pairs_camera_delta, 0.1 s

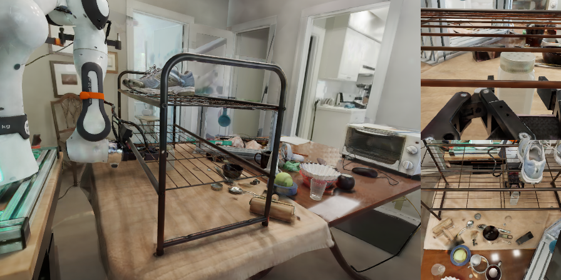R -196 54 948, 87 6 48, 46 23 -86, 56. Camera 358, 7 -97 -23

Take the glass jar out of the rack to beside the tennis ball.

position x=+0 y=+0 z=+0 grip=-40
